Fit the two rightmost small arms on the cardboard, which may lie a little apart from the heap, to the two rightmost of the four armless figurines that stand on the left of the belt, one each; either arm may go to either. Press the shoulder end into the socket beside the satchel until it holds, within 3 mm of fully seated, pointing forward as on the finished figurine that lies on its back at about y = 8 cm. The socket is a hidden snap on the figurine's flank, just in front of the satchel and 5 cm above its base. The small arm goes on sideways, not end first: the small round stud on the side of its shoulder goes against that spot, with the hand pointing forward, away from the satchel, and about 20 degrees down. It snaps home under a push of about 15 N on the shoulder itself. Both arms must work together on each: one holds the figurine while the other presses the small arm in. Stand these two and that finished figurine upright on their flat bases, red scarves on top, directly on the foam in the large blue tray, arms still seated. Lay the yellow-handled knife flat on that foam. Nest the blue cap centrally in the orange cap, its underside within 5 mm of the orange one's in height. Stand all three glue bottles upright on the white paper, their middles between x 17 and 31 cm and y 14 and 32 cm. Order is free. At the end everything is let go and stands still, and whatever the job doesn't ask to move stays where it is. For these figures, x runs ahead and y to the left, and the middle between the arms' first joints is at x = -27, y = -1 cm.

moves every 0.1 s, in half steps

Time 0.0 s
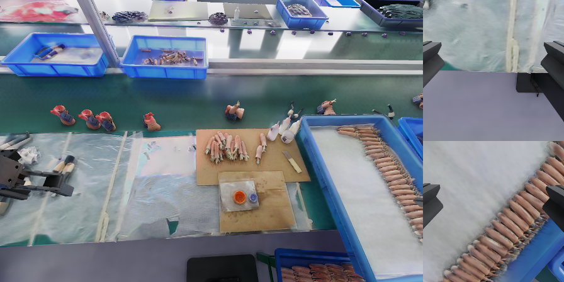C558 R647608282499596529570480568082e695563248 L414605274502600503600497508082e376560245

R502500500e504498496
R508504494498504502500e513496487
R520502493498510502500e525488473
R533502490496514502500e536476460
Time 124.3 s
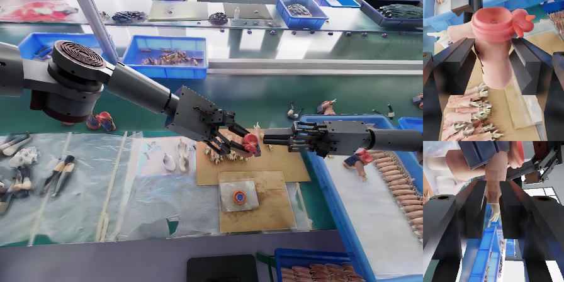C558 R541590310403520514482403516011e656518282 L529592305580560499485519403031e413508270

R502488494497514484500
R500490494497514484495
R496490494497514484495
R494490494495514484500
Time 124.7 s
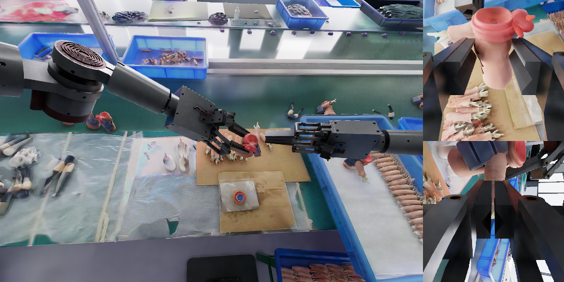C558 R541589309409533524472406520002e657507279 L529592305580560499485519403031e413508270

R494492494497514484500
R490494496498508490500
R484498499
R486502501
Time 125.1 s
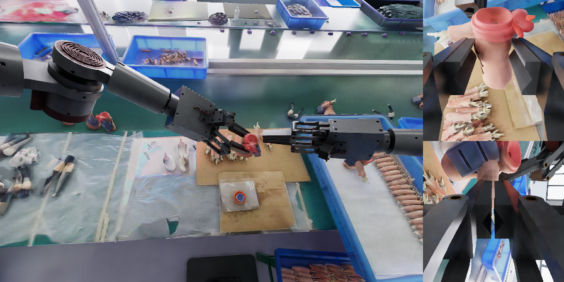C558 R539588308412538528467408521002e651499278 L529592305580560499485519403031e413508270

R490504502
R490502502
R490502502
R490504502
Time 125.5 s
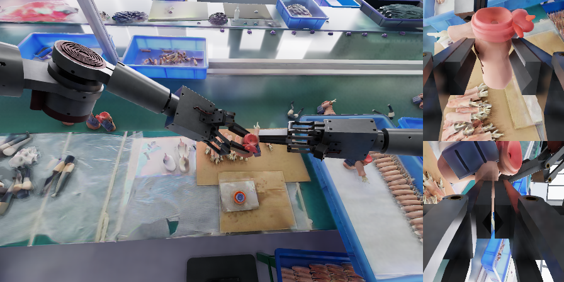C558 R537588309412538528467408522002e649499278 L529592305580560499485519403031e413508270

R492504502
R494502500
hold
R506498496
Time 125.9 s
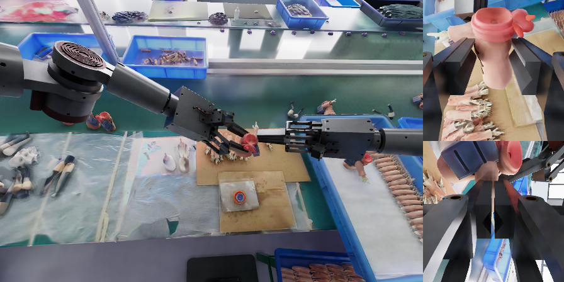C558 R537589309412538528467408522002e648499279 L528592305580560500485519403031e413508270

R514496495
R520494497
R524494497
R516490495486510501500
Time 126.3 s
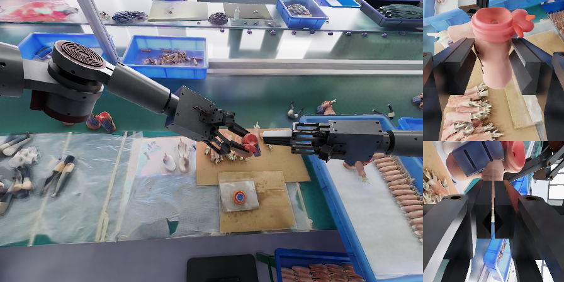C558 R540588308412539529467409525002e651498278 L529592305580560499485519403031e413508270

R506488494474520501500
R500486492472522501507
R498486490470522501507
R496486492470522501517
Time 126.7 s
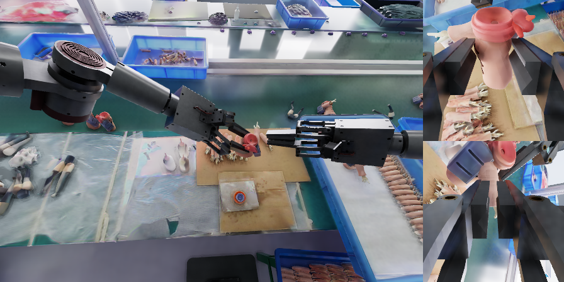C558 R541586306418546534474417550009e646489274 L529592305580560499485519403031e413508270

R496486492472522501514
R495484490472522501520
R495486490472522501514
R494486492472522501520
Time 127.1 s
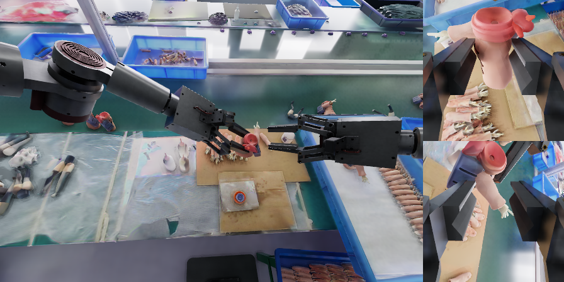C558 R541584304423553536486431571034e640480268 L529592305580560499485519403031e413508270

R494488492472522501513
R492488492472522501519
R492488492472522501514
R490486492472520501512
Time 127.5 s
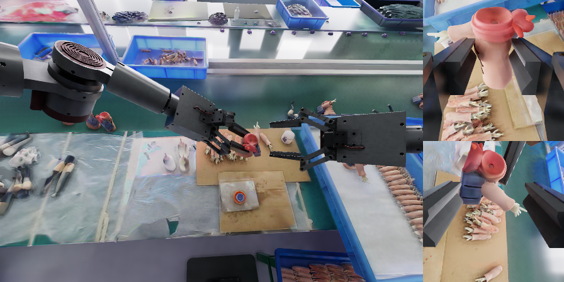C558 R540582302429561536500449586055e634472260 L529592305580560499485519403031e413508270

R490488494472520501505
R490488494472522501500
R490488492472522501500
R488490493472522499500
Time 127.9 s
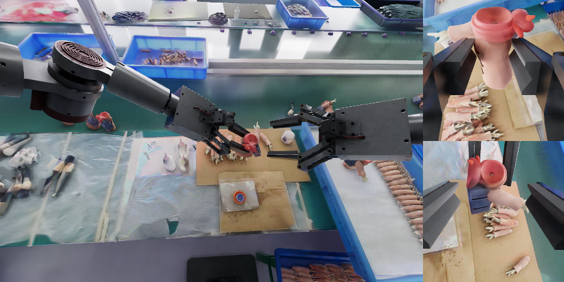C558 R538580301435569533517470594058e627466251 L529592305580560499485519403031e413508270

R488490493472522499500
R492494496486510499500
hold
hold
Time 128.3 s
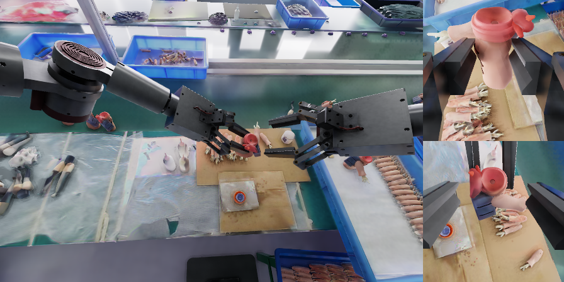C558 R536578300438572531523479595058e621464246 L529592305580560499485519403031e413508270

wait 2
R484516505e483512511
R453548516498500500500e454538536
R447558511e450546540
R474536499e475526521
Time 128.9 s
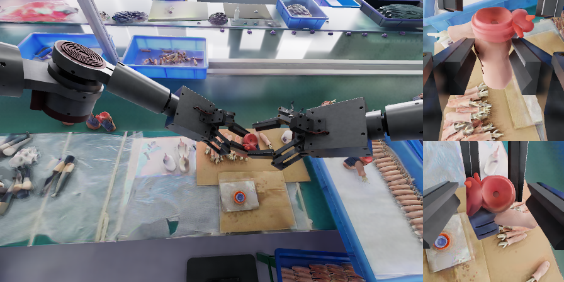C558 R529586302438572530523479595058e615469251 L529592305580560499485519403031e413508270

R496512498
hold
hold
hold
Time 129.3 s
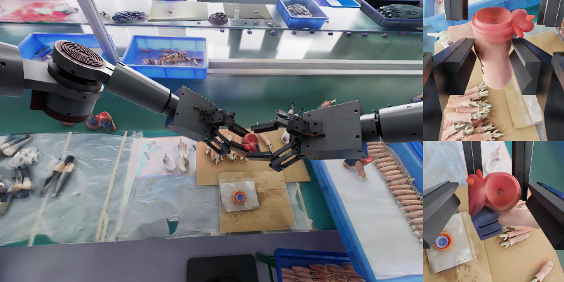C558 R529587302438572530523480595058e614470252 L529592305580560499485519403031e413508270

R500500500498502502460
R500500500498502504460
R500500500498500502460
R500500500498500500460
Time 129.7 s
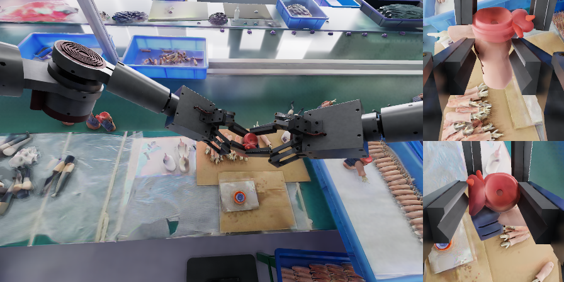C558 R529587303437572530523481595043e615470252 L529592305580560499485519403031e413508270

R500500500500500500460
R500500500500500502460
hold
hold
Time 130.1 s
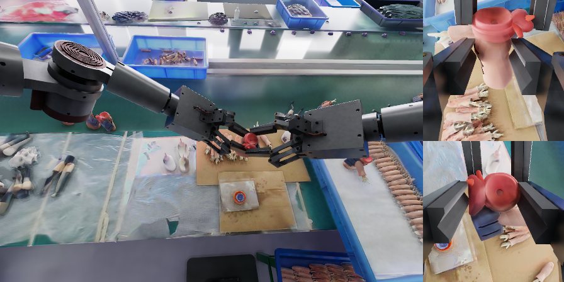C558 R529586303437571530524481595043e615471253 L529592305580560499485519403031e413508270

L500500500500500500528
L500500500500500500528
L500500500500498500523
L500500500500498500506
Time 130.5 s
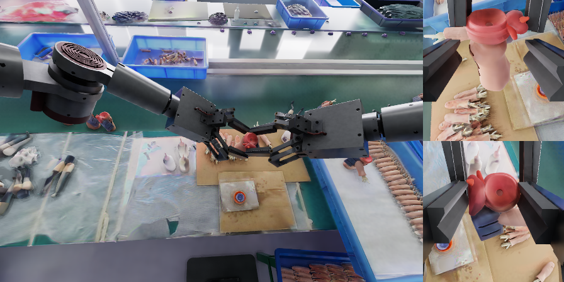C558 R529586303437571530524481595043e616470252 L529592304580559499485519403057e413508270

hold
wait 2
R521462489
R543424478502500498490
R529442489e519458445
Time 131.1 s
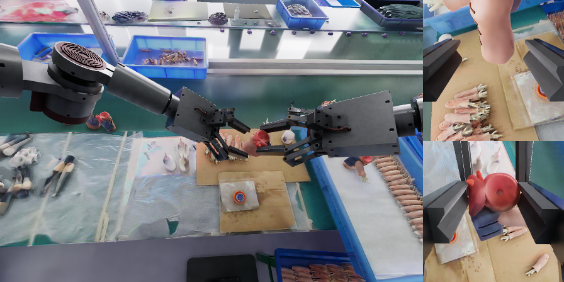C558 R534578300437572530523480595043e619465247 L529592304580559499485519403057e413508270

R506480500
hold
hold
hold
R500500500e500500500
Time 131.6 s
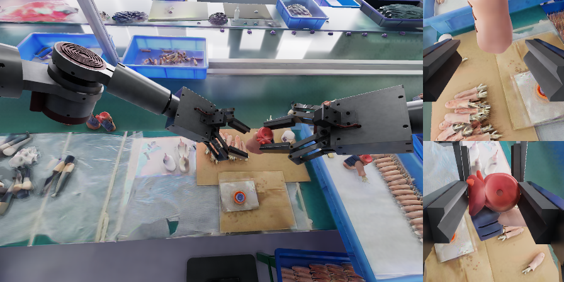C558 R534577300437571531524480595043e621463245 L529592304580559499485519403057e413508270

R504498498496494500490e513502511
R512496497494488502490e537506528
R524496501496484506490e558512541
R536498504494482508490e576520550
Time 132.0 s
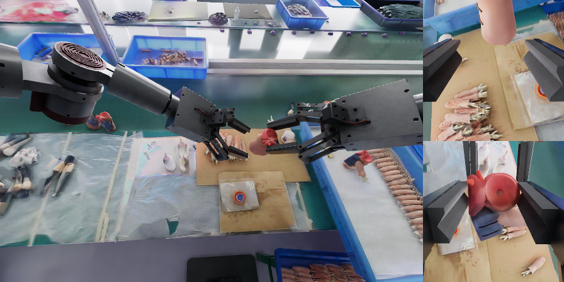C558 R537576299433571522513483598043e629465250 L529592304580559499485519403057e413508270

R552502507488484507490e591528555
R572510510492480506490e605538553
R592520511494478506490e616550548
R612532510494480506490e622558538
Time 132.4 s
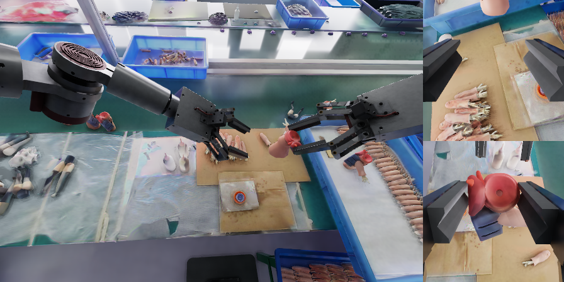C558 R554579300428569506497488599043e651474260 L529592304580559499485519403057e413508270

R630546506494484504490e625566524
R644560499494486500490e624570510
R657570488494488498490e618572494
R661576474494490496490e611570479
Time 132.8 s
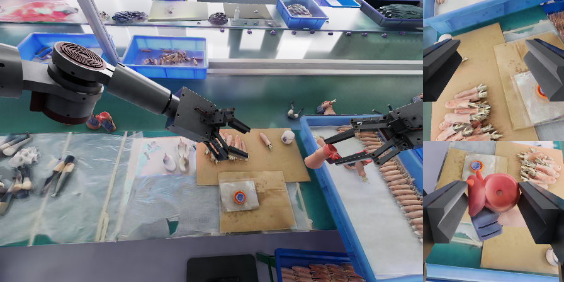C558 R584592298429570494484492598043e675488262 L529592304580559499485519403057e413508270

R658578464492492494490e600564469
R647576453492494494490e586558462
R631568448492496494490e572548460
R609554449492498494490e556538463
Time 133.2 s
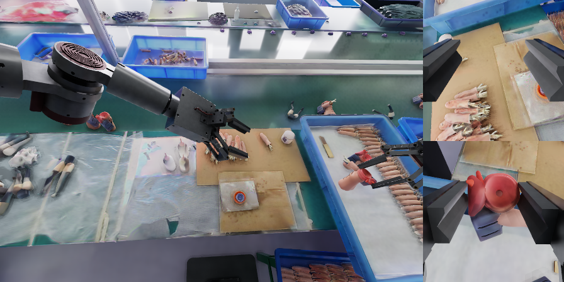C558 R613607288433573487478497597043e691499256 L529592304580559499485519403057e413508270

R580540460492500494490e540528468
R547524476496500496490e523516481
R518510491e508506492
R504502498
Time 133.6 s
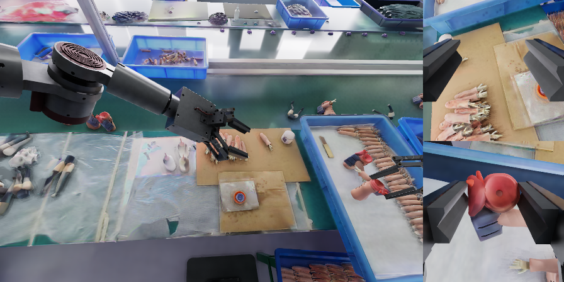C558 R622611284435574485477500597043e696502252 L529592304580559499485519403057e413508270

hold
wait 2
R500512500
R500524500
R502528498
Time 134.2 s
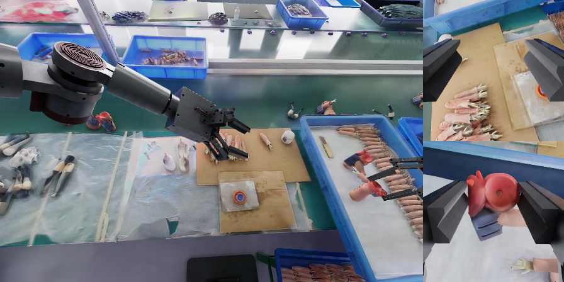C558 R622615283435574485477500597043e696504253 L529592304580559499485519403057e413508270

R502530498
R500530500
R500530498
R500528498
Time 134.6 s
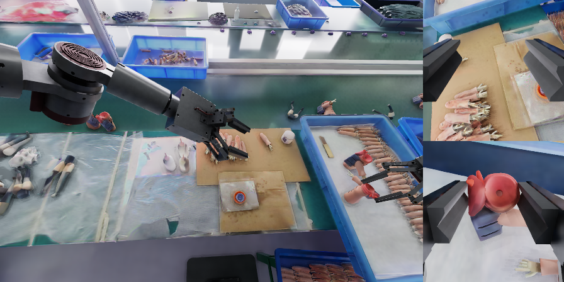C558 R622620283435574485477500597043e695507256 L529592304580559499485519403057e413508270

R500526498498500500490
R500518498
R500512498
R500506500498500500518
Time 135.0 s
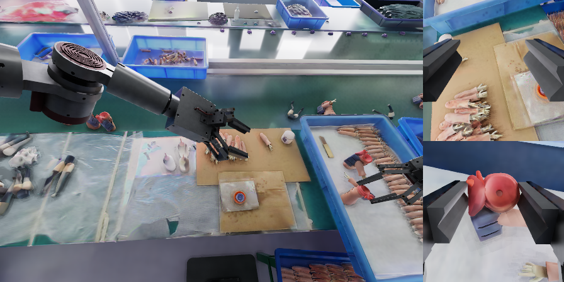C558 R621623283434574484478501597043e694509258 L529592304580559499485519403057e413508270

R500502500498500500518
R500500500500500500515
hold
hold
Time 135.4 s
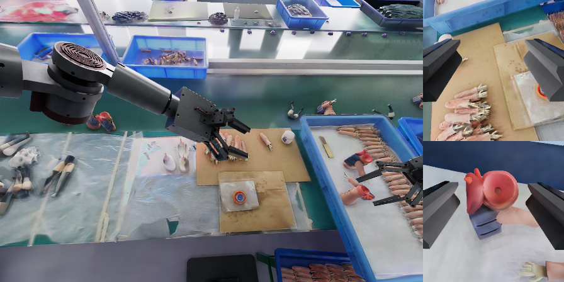C558 R622624284434574484478501598059e694508258 L529592304580559499485519403057e413508270

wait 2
R520466505
R540432508
R531428514
R517436511
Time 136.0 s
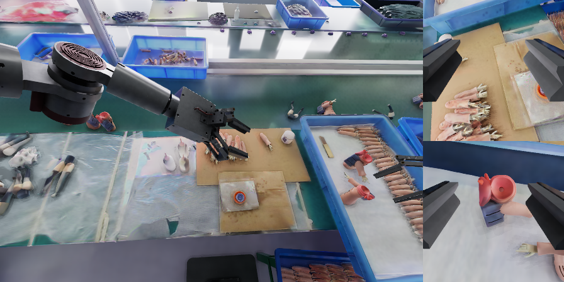C558 R628612284435574483478502597059e697504252 L529592304580559499485519403057e413508270

R514440509502500500475
R514440509502500500475
R508466506502500502484
R502490504
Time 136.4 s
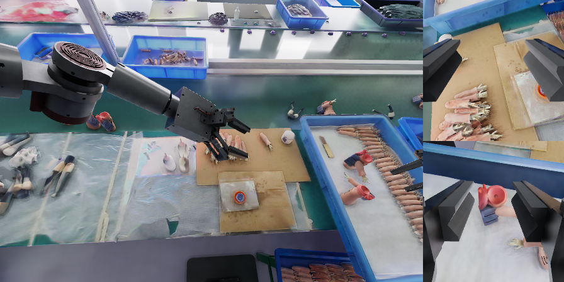C558 R630603285434574484478501598034e699501248 L529592304580559499485519403057e413508270

hold
hold
hold
L474508531498492502500e492500500
L401530605492468506500e464508494
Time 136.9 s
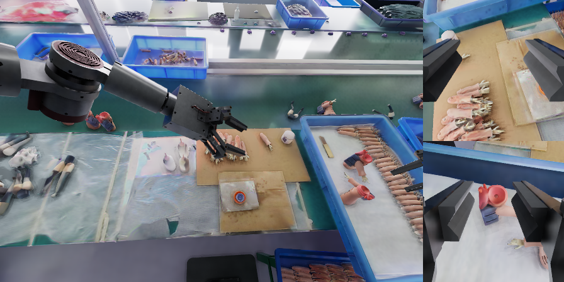C558 R630603285434574484478501598034e699501247 L524593310580560503491517402057e410509270

L299558684488440509500e428518488
L199580713483422511500e403528477
L300550624488450507500e439520483
L265556596488446505500e433522477
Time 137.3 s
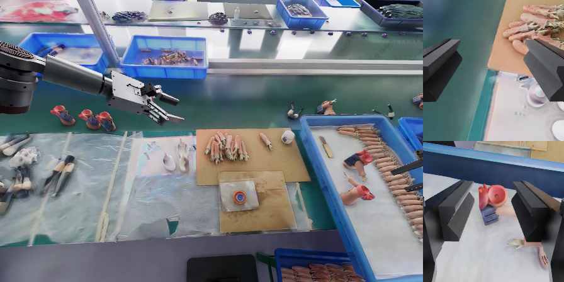C558 R630603285434574484478501598034e699501247 L476606344568567530534508406057e396513266

L145590598480424509500e408534461
L255562552486448505500e437526471
L285556509490456505500e445522469
L246564495486448505500e440528463
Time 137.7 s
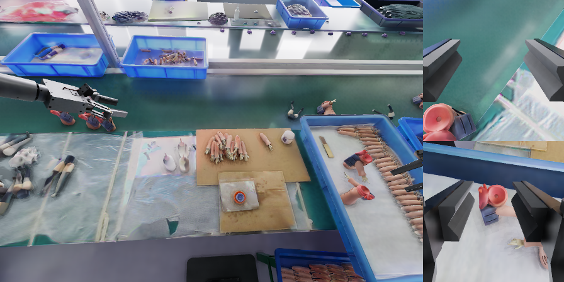C558 R630603285434574484478501598034e699501247 L419620354547574547569501428057e383517260

L302550486488460505500e453524470
L426520488496486502500e483510487
L486504497
hold
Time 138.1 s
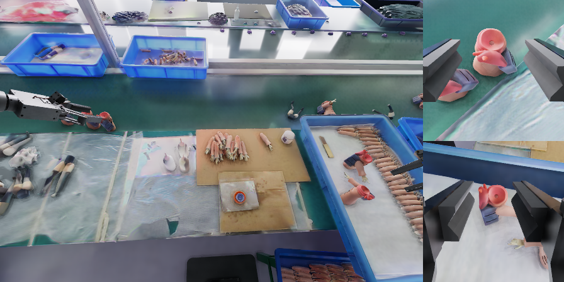C558 R630603285434574484478501598034e699501247 L401625353540577550577500437057e377520257

hold
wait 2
L506510504
L509520510498498500500
L511526513
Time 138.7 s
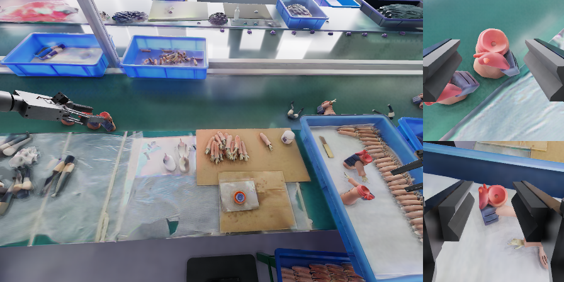C558 R630603285434574484478501598034e699501247 L402627354540577550578500437057e379522258

L510522508
L510522506
L510524508
L511526511
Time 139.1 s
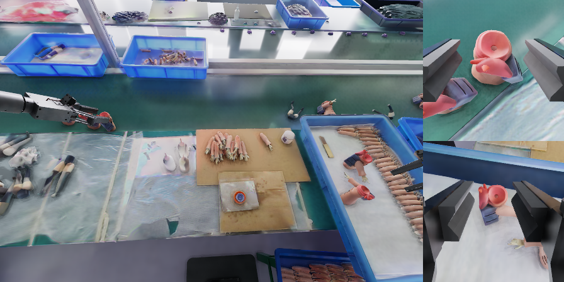C558 R630603285434574484478501598034e699501247 L404632357540577550578500438057e383526261

L508522506
L506516502
L504510502
L502504500500498500460
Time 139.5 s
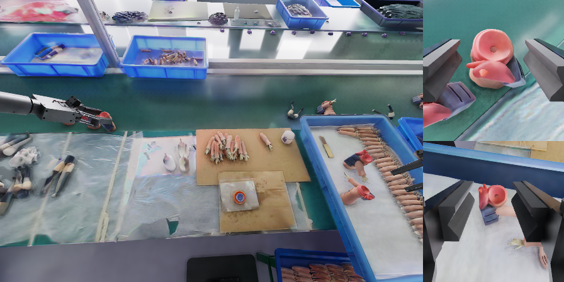C558 R630603285434574484478501598034e699501247 L405634357540577549578500437051e385529263

L502502498500498500460
L500500500500500500460
L498498502500500500464
L500500500500500500464
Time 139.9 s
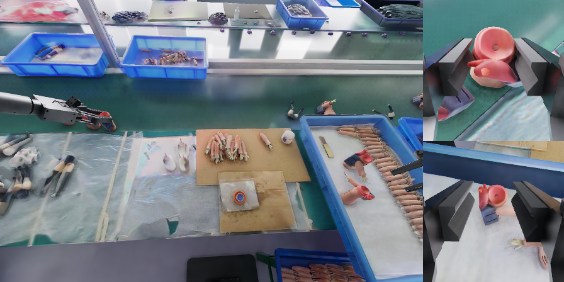C558 R630603285434574484478501598034e699501247 L405634358540577550578500438037e385529262

L500500500500500500464
L500476504
L500452506
L496426500
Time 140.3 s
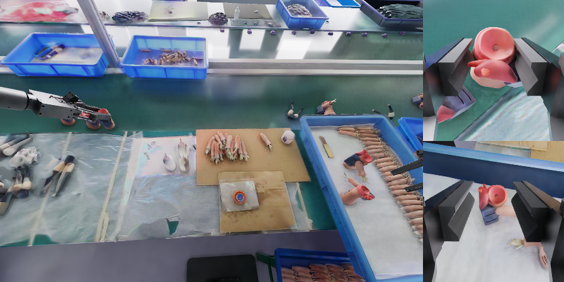C558 R630603285434574484478501598034e699501247 L406628357540578549578499438036e384524262

L491412488
L494440496
L498474506
hold
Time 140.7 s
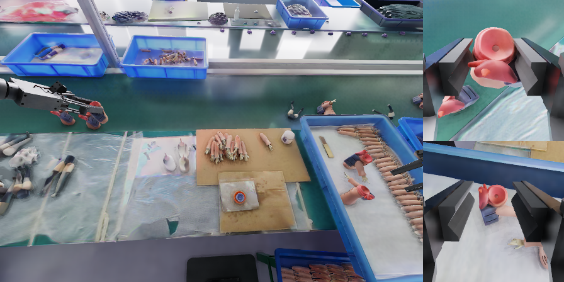C558 R630603285434574484478501598034e699501247 L405619356540577550578500438036e380516259

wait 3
L502500504e500502500
L511496515502496498490e506498504
L523492527502490498490e516492509
L536484540502484496490e523488515
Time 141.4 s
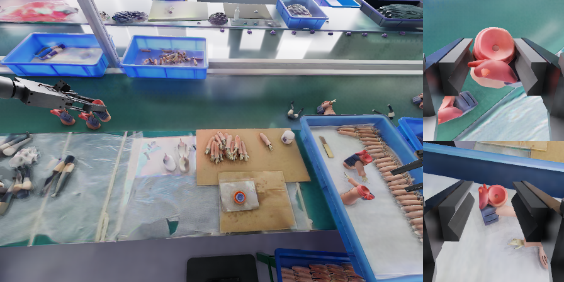C558 R630603285434574484478501598034e699501247 L407619360538577552582499443036e382516260

L548482548502482496490e531486518
L555482553502478496490e539486522
L566482551502476496490e545484524
L572484546500472494490e551482525
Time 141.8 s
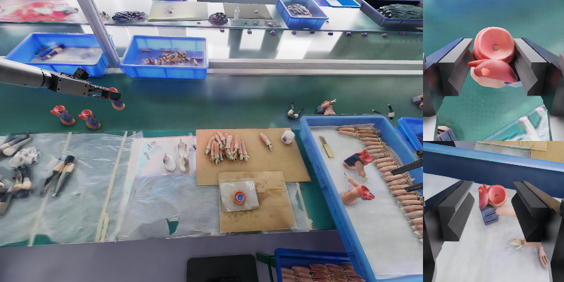C558 R630603285434574484478501598034e699501247 L419614371530574560591496459036e391512264

L574490538500470492490e557482525
L577496526498468492490e561484523
L576502512494464494490e565484521
L574508496494466496490e569484517
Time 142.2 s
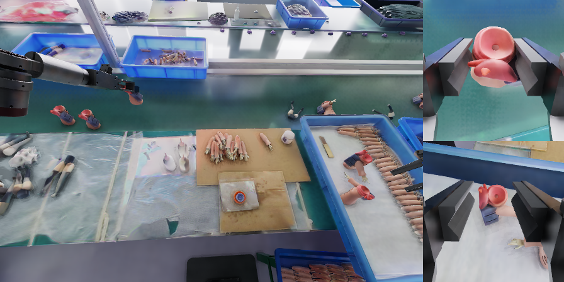C558 R630603285434574484478501598034e699501247 L434614376517574565598490485037e404509269

L569514479494468500490e569486515
L560522461492464500490e574486512
L553526447492466502490e574488510
L541526436492468506490e572490506
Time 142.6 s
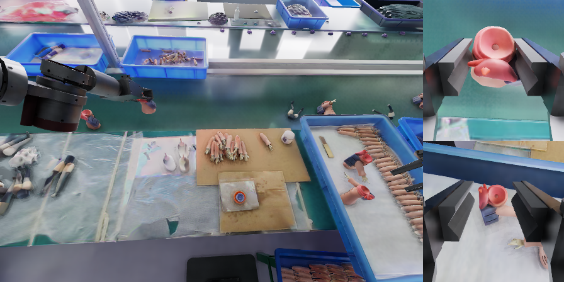C558 R630603285434574484478501598034e699501247 L444619367500578563599490513037e418506271

L530526425494470510490e570492501
L518524421494472510490e566494499
L510516420495474512490e560496497
L502510422497476514490e556498495
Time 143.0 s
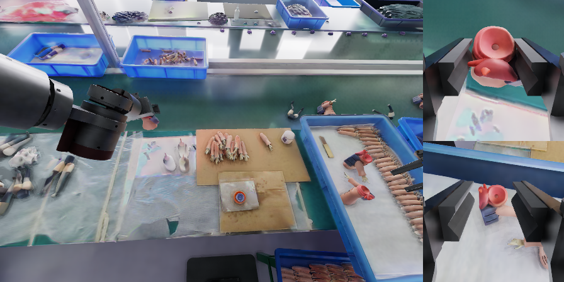C558 R630603285434574484478501598034e699501247 L447623350480579558593498536037e431505271

L496508428497482514490e550498494
L493504438497486514490e542498494
L492500450499488512490e532500494
L494498462502492508490e524500495
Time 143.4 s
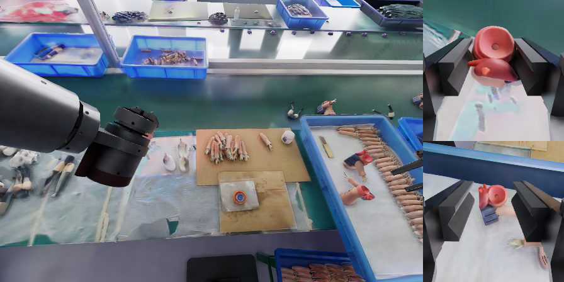C558 R630603285434574484478501598034e699501247 L445623338467577554589506546037e439505270

L497498478e512500497
L500498494e504500498
hold
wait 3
L500512498500498502490
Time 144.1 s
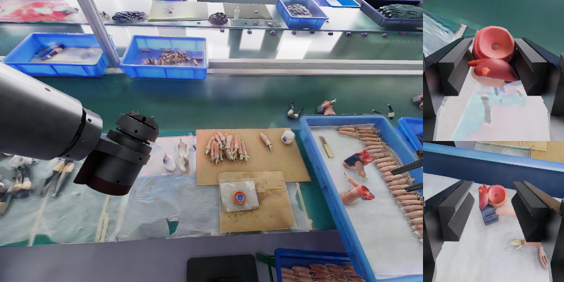C558 R630603285434574484478501598034e699501247 L445623336465577554588507546037e441505269

L500524500
L500532498
L500532498
L500526498
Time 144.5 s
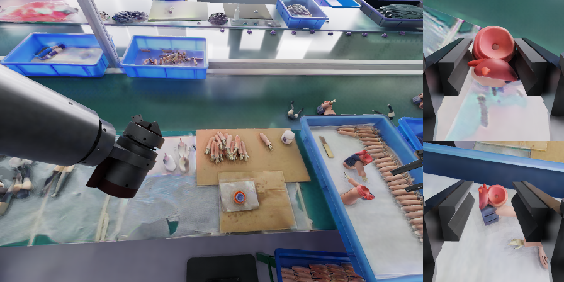C558 R630603285434574484478501598034e699501247 L445629336465577554588508547037e443509270

L500516498
L500508498
L500504498498500500530
L498502500498500500530
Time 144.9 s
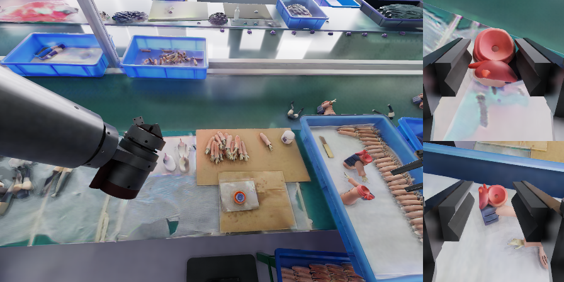C558 R630603285434574484478501598034e699501247 L445630336465577553588508547049e443510270

L498502500500498500526
L500500500500500500508
hold
hold
